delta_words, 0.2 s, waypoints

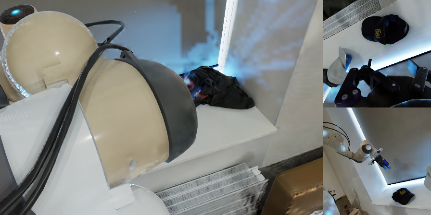R -290 592 684, -2 96 29, -100 -4 5, 88. Camera 907, 0 66 75, 100 0 0

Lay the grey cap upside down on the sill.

R right 15 away 37 tipaway 5 cw 5 tipright 1
